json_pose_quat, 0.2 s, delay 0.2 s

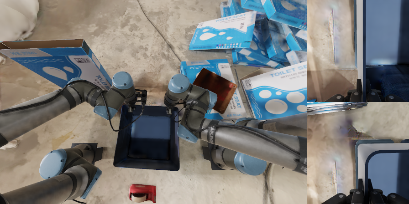R 289 -100 284, -6 0 -100, -100 6 6, 7. L 303 120 285, -6 0 -100, -100 6 6, 7. Camera 95 -2 968, 33 -1 -94, -1 -100 0
{"right": {"position": [0.289, -0.100, 0.284], "rotation": [0.023, 0.684, -0.729, -0.022], "gripper": 0.007}, "left": {"position": [0.303, 0.120, 0.285], "rotation": [0.022, 0.684, -0.729, -0.021], "gripper": 0.007}}

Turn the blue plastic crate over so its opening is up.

{"right": {"position": [0.290, -0.102, 0.279], "rotation": [0.024, 0.683, -0.729, -0.022], "gripper": 0.000}, "left": {"position": [0.304, 0.121, 0.280], "rotation": [0.023, 0.684, -0.729, -0.022], "gripper": 0.000}}
